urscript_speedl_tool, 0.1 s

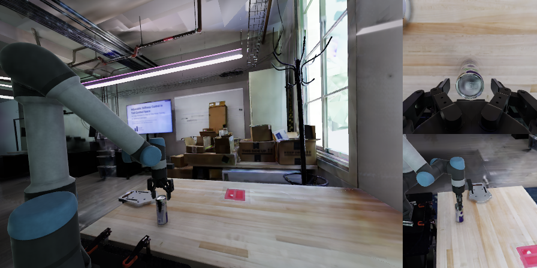R -226 340 698, 0 100 -1, 95 0 -30, 77. Camera 473, 0 4 100, 100 6 0

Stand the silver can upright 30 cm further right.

speedl(in_tool([-0.001, 0.000, 0.021, 0.00, 0.00, 0.00]), a=5)
rq_move(39)
